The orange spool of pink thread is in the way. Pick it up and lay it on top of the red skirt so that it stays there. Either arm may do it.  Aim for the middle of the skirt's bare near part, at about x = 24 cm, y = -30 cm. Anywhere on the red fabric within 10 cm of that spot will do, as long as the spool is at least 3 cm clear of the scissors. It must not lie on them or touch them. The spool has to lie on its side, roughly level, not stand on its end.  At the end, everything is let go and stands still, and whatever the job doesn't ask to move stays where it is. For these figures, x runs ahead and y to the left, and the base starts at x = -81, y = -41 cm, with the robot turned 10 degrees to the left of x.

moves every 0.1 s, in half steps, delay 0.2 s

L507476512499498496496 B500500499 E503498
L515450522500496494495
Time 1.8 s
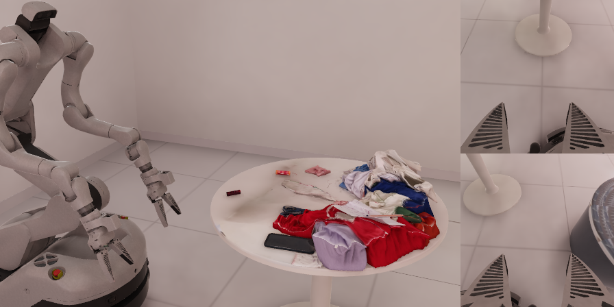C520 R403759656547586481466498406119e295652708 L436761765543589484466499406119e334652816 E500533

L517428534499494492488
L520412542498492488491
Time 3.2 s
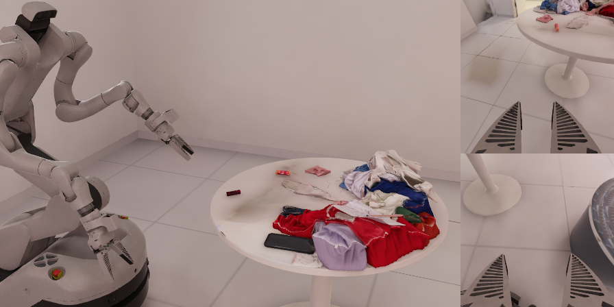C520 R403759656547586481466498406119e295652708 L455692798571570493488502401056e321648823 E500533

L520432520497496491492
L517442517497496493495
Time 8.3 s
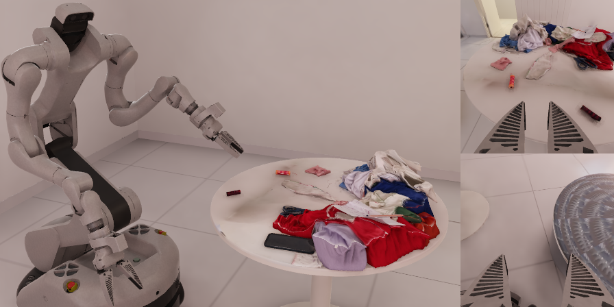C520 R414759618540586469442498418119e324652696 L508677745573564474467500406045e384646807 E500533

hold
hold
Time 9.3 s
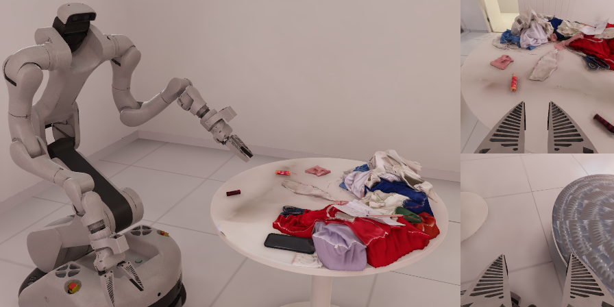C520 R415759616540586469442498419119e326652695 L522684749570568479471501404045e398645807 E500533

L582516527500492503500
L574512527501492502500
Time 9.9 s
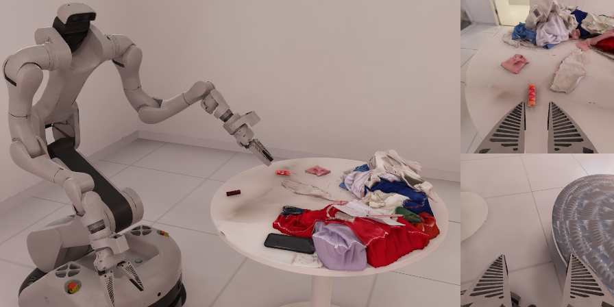C520 R415759616540586469442498419119e326652695 L541690757569571484477500403045e414641809 E500533

L505494494
L505494496
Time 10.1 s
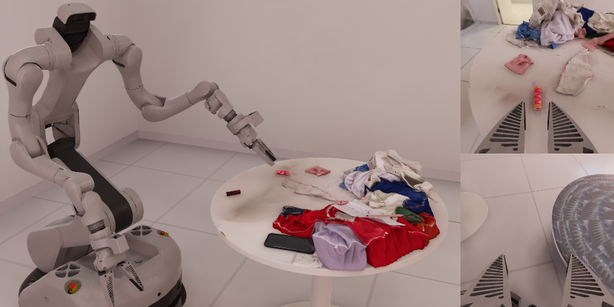C520 R415759616540586469441498419119e326652695 L543690759568571485478501403045e416640810 E500533

L505494496
L504494495
L504496495
L503498498
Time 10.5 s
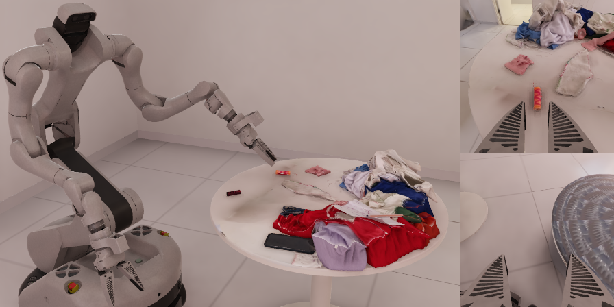C520 R415759616540586469441498419119e326652695 L543690759569571485478501403045e417640810 E500533

hold
hold
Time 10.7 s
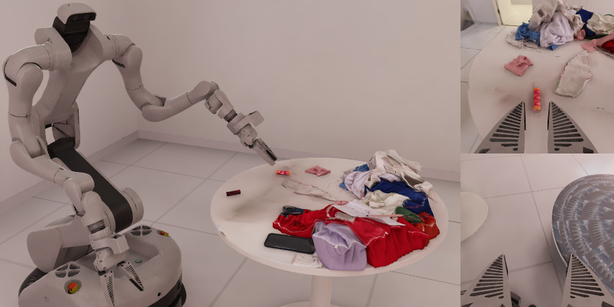C520 R415759616540586469442498419119e326652695 L544690758569571485478501403045e417640810 E500533

hold
L519518496
L540536493
L548538497500498500495
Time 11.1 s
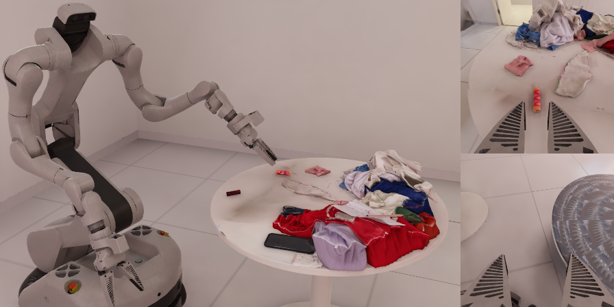C520 R415759616540586469441498419119e326652695 L545691757569571484477500403045e418639810 E500533

L546534499499498498495
L535526497e528480507
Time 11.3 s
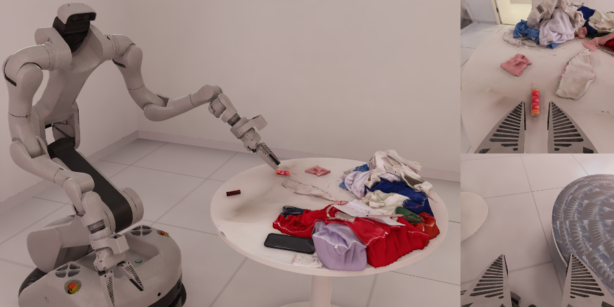C520 R415759616540586469441498419119e326652695 L549696757568571485478500402043e421638810 E500533

L526520501e524482510
L516508508503500500495
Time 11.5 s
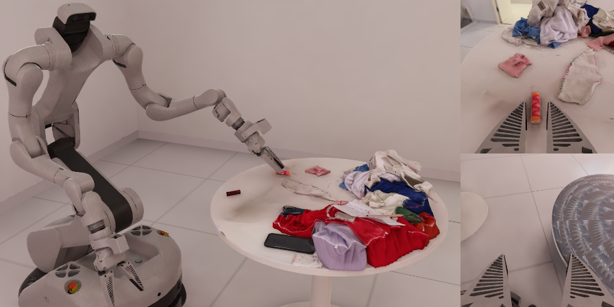C520 R415759616540586469441498419119e326652695 L553699755569571484478499403040e424637810 E500533

L506502505503500500495
L502500499500500500492
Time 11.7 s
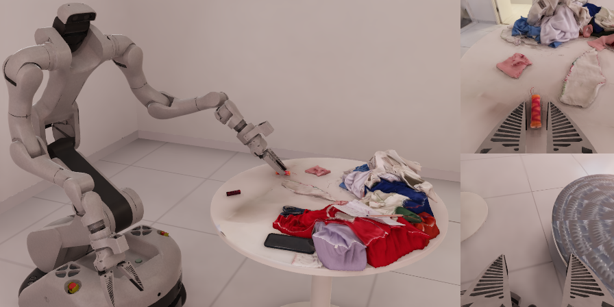C520 R415759616540586469441498419119e326652695 L555700756569571485478500402038e425636810 E500533

L497502500500500500492
L498502501500500500492
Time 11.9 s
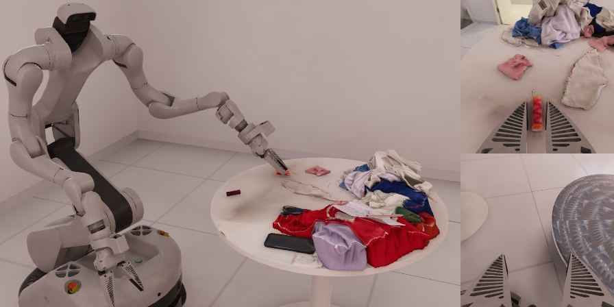C520 R415759616540586469441498419119e326652695 L555700756569571485478500402034e426635810 E500533

L498502501500500500492
L498502501500500500492
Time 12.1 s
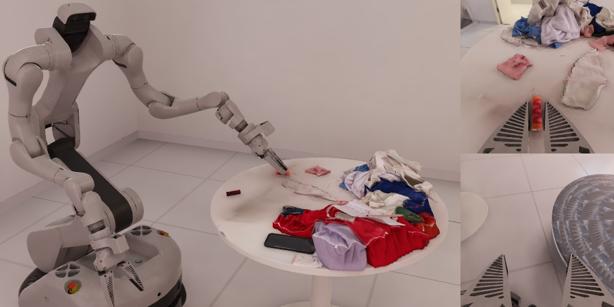C520 R415759616540586469441498419119e326652695 L555700756569571485478500402026e426635810 E500533

L498500501500500500492
L498500501500500500492
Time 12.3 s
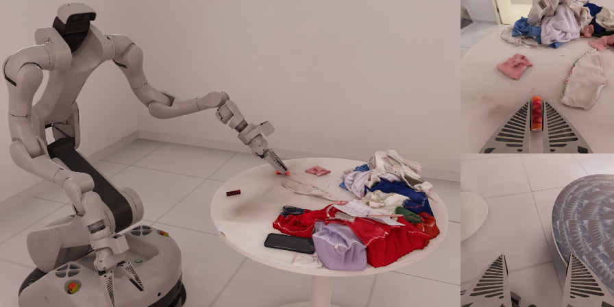C520 R415759616540586469441498419119e326652695 L555700756569571485478500402020e426635810 E500533

L498500501500500500492
L500500500500500500493
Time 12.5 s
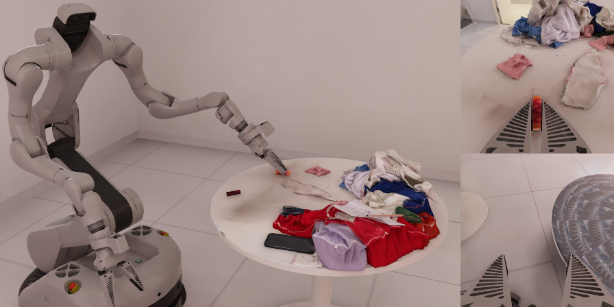C520 R415759616540586469441498419119e326652695 L555700756569571485478500402017e425635810 E500533

L500500500500500500495
L500500500500500500506
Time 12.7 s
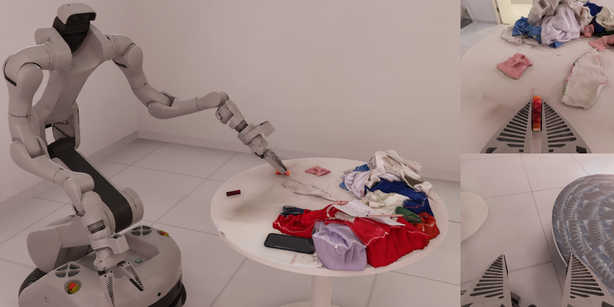C520 R415759616540586469441498419119e326652695 L555700756569571485478500402016e425636810 E500533

L502482499
L500466497
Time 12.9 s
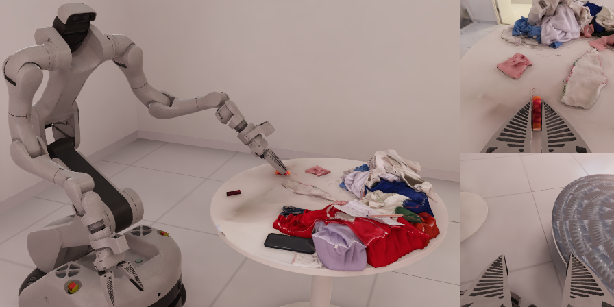C520 R415759616540586469441498419119e326652695 L555700756569571485478500402016e425636810 E500533

L501450484
L502440476
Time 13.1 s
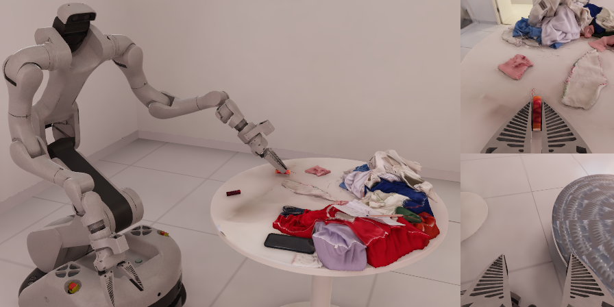C520 R415759616540586469441498419119e326652695 L555697756569571485478500402016e426636810 E500533

L504440468e526492488
L505448462e529490489
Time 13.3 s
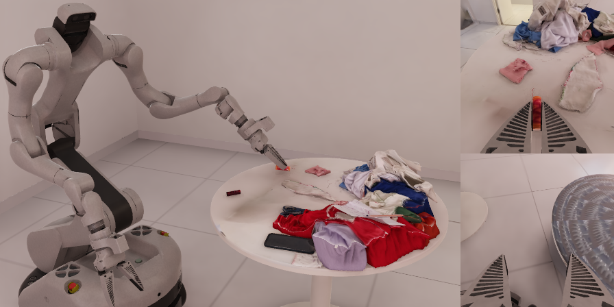C520 R415759616540586469441498419119e326652695 L555693755569571485478500402016e427636809 E500533

L506468481
L503486490
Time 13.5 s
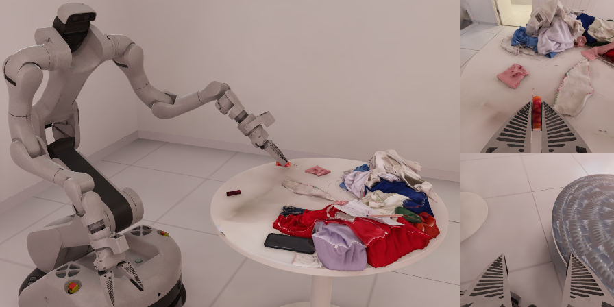C520 R415759616540586469441498419119e326652695 L555687751569571485479500402016e429635808 E500533

L499496496
L499498496
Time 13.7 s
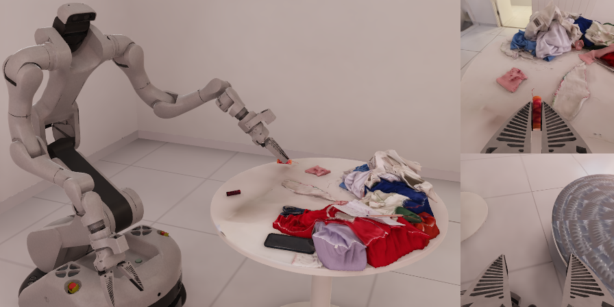C520 R415759616540586469441498419119e326652695 L555685750569571485479500402016e430635807 E500533

hold
hold
hold
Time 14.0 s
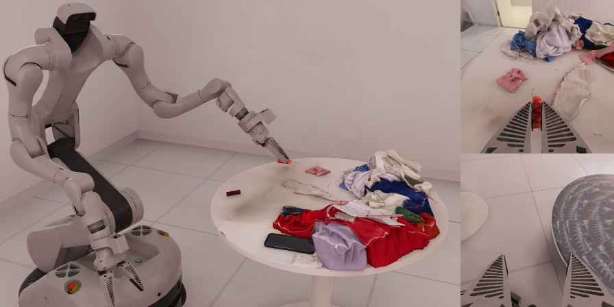C520 R415759616540586469441498419119e326652695 L555685750569571485478500402016e430635807 E500533

hold
hold
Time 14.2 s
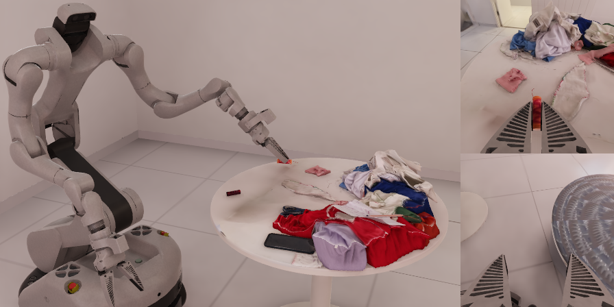C520 R415759616540586469441498419119e326652695 L555685750569571485478500402016e430635807 E500533

hold
L501500467502502499500
L503498433502506499500
L508494402499506498500
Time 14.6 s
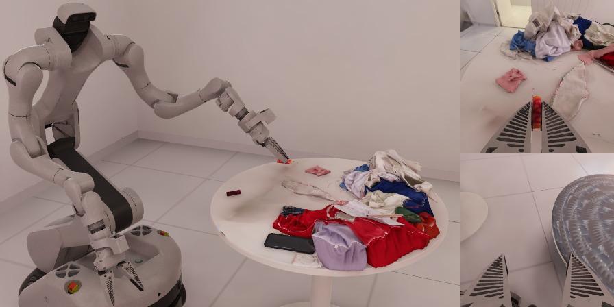C520 R415759616540586469441498419119e326652695 L555685747569571484477501403016e431635806 E500533

L513492392498506497500e541494455
L514490376498506497500e546490451
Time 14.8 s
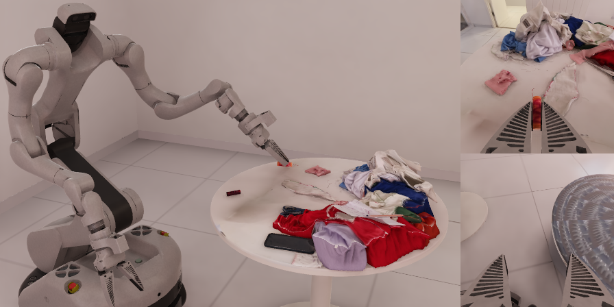C520 R415759616540586469441498419119e326652695 L555685740569571483475501403016e433635803 E500533

L519486380498504494500
L518482373496506495500
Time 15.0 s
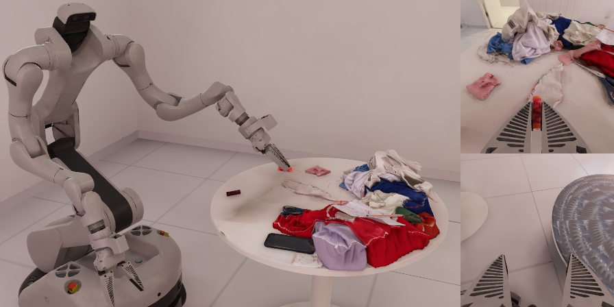C520 R415759616540586469441498419119e326652695 L555686727568571481472501404016e437635797 E500533

L517484374496506495500
L518484373496506495500
